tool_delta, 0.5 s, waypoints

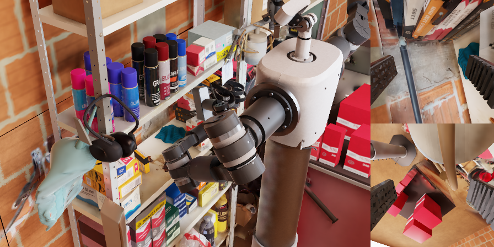R 385 876 1986, 2 100 -1, -8 1 100, 80. L 34 1150 1840, -38 44 81, 19 90 -39, 78. Camera 1360, 0 57 82, 100 0 0

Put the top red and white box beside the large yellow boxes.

L500552405529533512489
